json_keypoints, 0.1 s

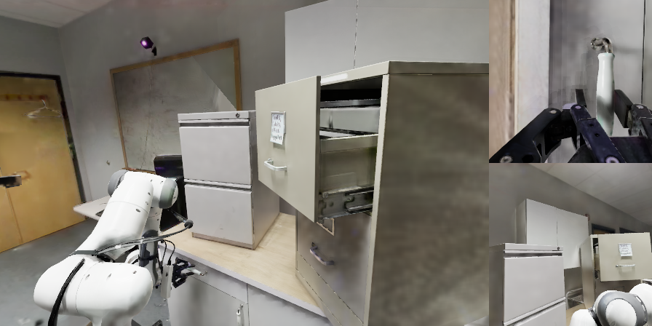R 513 256 -75, 91 -31 -28, -30 -1 -95, 35. Camera -199 -550 689, 82 53 -22, 54 -84 -4
{"arm": {"points": [404.5, 293.4, -41.7, 521.6, 256.2, -49.3, 505.2, 255.6, -101.4]}}

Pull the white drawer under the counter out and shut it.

{"arm": {"points": [417.6, 291.7, -49.2, 534.4, 254.7, -61.4, 515.9, 254.4, -113.3]}}
